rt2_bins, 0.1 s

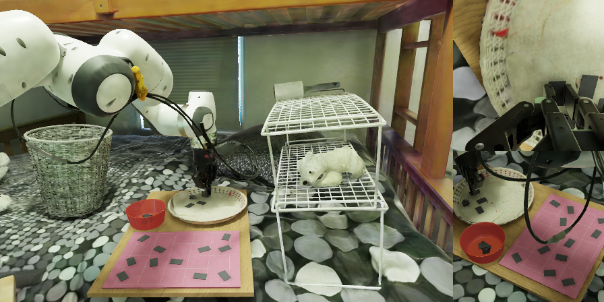R 667 360 42, -1 0 -100, -86 -52 1, 18. Camera 225 -512 488, 50 82 -29, 85 -53 -4

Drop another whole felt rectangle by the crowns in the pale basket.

0 124 125 132 128 128 127 151
